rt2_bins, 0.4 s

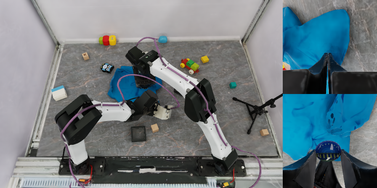R 372 26 98, 36 6 -93, 19 -98 1, 42. L 306 14 31, 53 -38 -76, -77 15 -62, 0. Camera -167 9 953, 49 3 -87, 1 -100 -3

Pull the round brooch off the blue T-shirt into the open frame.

0 136 101 158 130 137 106 180 128 127 124 128 127 128 255
